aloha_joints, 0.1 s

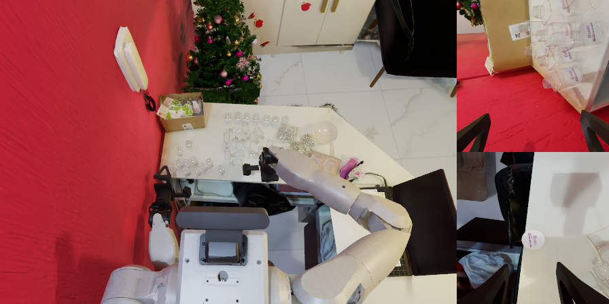R joints -46 -49 72 106 23 -49 79, 472 -151 56, -2 -1 -100, 99 10 -2, 47. L joints -29 -10 10 -125 -94 -12 27, 444 260 100, 92 4 -39, -39 -1 -92, 90. Camera 20 -21 1372, 39 3 -92, 4 -100 -1
[-0.509, -0.182, 0.169, -2.175, -1.638, -0.207, 0.464, 1.00, -0.799, -0.851, 1.265, 1.847, 0.401, -0.860, 1.376, 0.52]

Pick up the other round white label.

[-0.509, -0.182, 0.169, -2.175, -1.638, -0.207, 0.464, 0.99, -0.787, -0.845, 1.260, 1.836, 0.397, -0.851, 1.355, 0.53]
